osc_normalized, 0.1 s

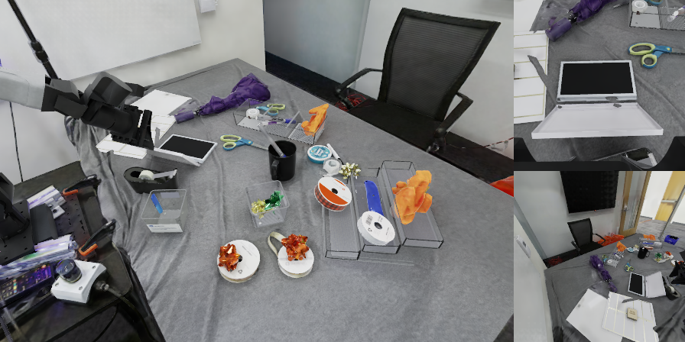R 363 15 141, 59 36 -72, 53 -85 0, 51. Camera 269 -727 623, 40 63 -67, 81 -58 -6

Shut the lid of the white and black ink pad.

[0.000, 0.000, 0.000, 0.006, -0.005, -0.002, -0.35]
